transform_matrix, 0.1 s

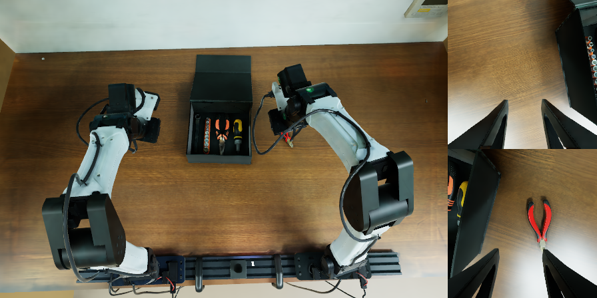R 391 -134 113, 20 10 -97, 26 -96 -5, 48. L 388 248 124, 40 -10 -91, -24 -97 0, 40. Camera 23 35 914, 35 0 -94, -3 -100 -1
right matrix: 0.944 0.260 0.204 0.391 0.244 -0.964 0.103 -0.134 0.224 -0.048 -0.973 0.113; gripper: 0.048
left matrix: 0.884 -0.244 0.398 0.388 -0.222 -0.970 -0.101 0.248 0.411 0.001 -0.912 0.124; gripper: 0.040

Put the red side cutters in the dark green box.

right matrix: 0.911 0.343 0.229 0.385 0.327 -0.939 0.105 -0.150 0.251 -0.021 -0.968 0.109; gripper: 0.054
left matrix: 0.884 -0.245 0.397 0.387 -0.223 -0.969 -0.102 0.248 0.410 0.001 -0.912 0.124
